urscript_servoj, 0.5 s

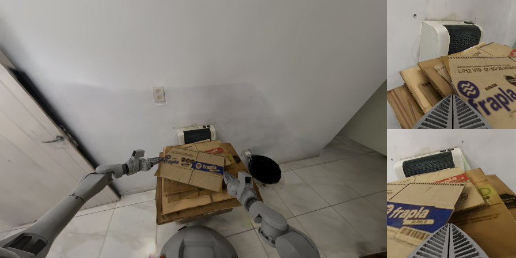R joints -91 -21 -6 -127 27 -20 -9, 456 -162 875, 86 20 -47, 12 -97 -19, 0. L joints 54 42 5 -79 -35 14 -43, 581 263 863, 66 -60 -45, -56 -79 23, 0. Base. Camera 51 23 1504, 81 2 -58, 1 -100 -1
servoj([-1.5850, -0.3659, -0.1095, -2.2163, 0.4739, -0.3420, -0.1631]) # right
rq_move(255) # right
servoj([0.9450, 0.7365, 0.0823, -1.3750, -0.6145, 0.2426, -0.7471]) # left
rq_move(255) # left
set_base([0.000, 0.000, 0.0000])

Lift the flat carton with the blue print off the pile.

servoj([-1.5855, -0.3669, -0.1172, -2.2207, 0.4818, -0.3445, -0.1534]) # right
servoj([0.9466, 0.7346, 0.0857, -1.3765, -0.6174, 0.2446, -0.7525]) # left
set_base([0.000, 0.000, 0.0131])
